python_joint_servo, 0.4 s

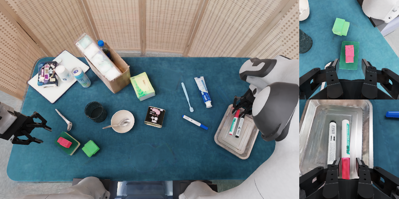R joints -11 33 -18 -114 9 114 125, 407 -478 36, -46 22 -86, 43 90 0, 30. L joints 4 -11 41 -150 -2 116 116, 238 442 153, -21 -41 -89, -89 45 1, 46. Camera 151 -4 855, 36 0 -93, 4 -100 2
right.servo_j([-0.190, 0.584, -0.318, -1.987, 0.157, 1.997, 2.188])
right.gripper.move(0.030)
left.servo_j([0.073, -0.194, 0.717, -2.625, -0.035, 2.018, 2.021])
left.gripper.move(0.046)

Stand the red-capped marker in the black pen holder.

right.servo_j([-0.194, 0.616, -0.319, -1.963, 0.164, 1.997, 2.176])
